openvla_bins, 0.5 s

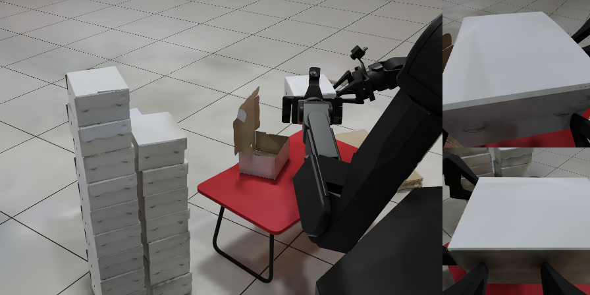R 304 -141 1501, -93 35 13, -6 -47 88, 45. L 232 -102 1460, 9 -15 98, 100 3 -9, 100. Camera 871, -1 -87 -49

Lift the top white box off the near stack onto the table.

146 140 167 127 134 131 112 144 137 167 129 134 132 255
